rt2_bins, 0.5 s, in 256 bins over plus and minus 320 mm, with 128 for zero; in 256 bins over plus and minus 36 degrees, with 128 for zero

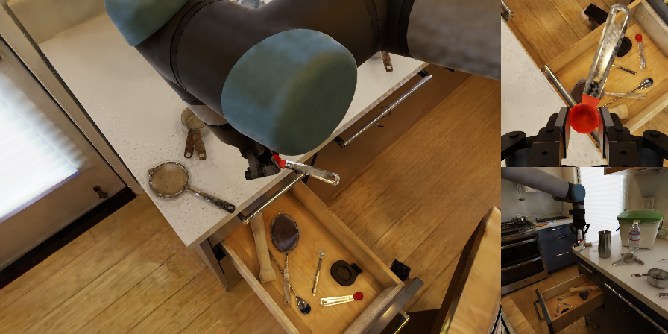R 647 97 130, -22 -29 -93, -81 59 1, 21. Camera 488 268 552, 35 -29 -89, -64 -77 0

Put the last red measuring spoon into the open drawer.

0 97 128 150 128 127 142 255
